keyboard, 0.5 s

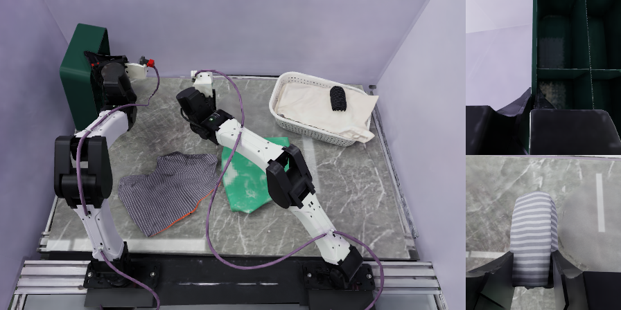R -76 830 662, -4 44 90, 100 -1 5, 36. L -396 658 708, -49 -5 87, -17 99 -3, 3. Camera 964, 2 87 50, 100 -3 0

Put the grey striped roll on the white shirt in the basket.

R> d57 r8 w4 x3 L> d4 w1 j1 x3
